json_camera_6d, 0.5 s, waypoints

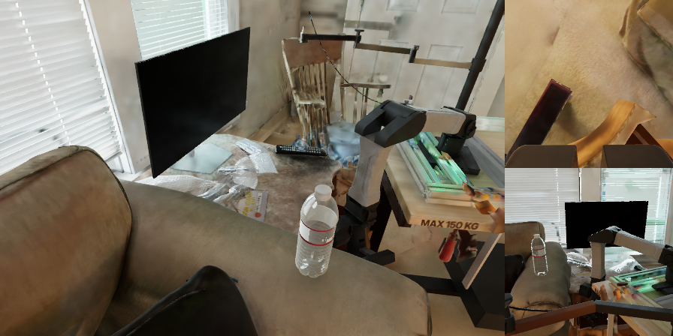R 299 328 920, 14 97 18, -94 19 -29, 0. Camera 638, 0 -84 -55
{"arm": {"position": [0.299, 0.328, 0.920], "rotation": [0.322, 0.128, -0.938, -0.936, 0.193, -0.295], "gripper": 0.000}}

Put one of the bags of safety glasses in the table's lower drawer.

{"arm": {"position": [0.242, 0.153, 0.894], "rotation": [-0.103, 0.207, -0.973, -0.970, -0.235, 0.053], "gripper": 0.000}}
